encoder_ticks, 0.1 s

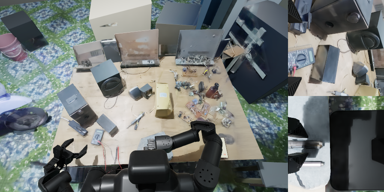R joints -67 -38 107 -135 31 15 84, 176 -33 31, -5 0 -100, 0 100 0, 33. L joints 34 10 61 -134 5 37 -75, 272 444 156, 75 -33 -58, -41 -91 -1, 108. Camera 43 11 1182, 49 -2 -87, -4 -100 0
1288,1620,3268,511,2402,2214,3001,33,2438,2159,2738,522,2105,2466,1190,108

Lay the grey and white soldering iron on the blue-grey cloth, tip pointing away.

1253,1634,3211,515,2314,2220,3056,34,2438,2159,2738,522,2105,2466,1190,108
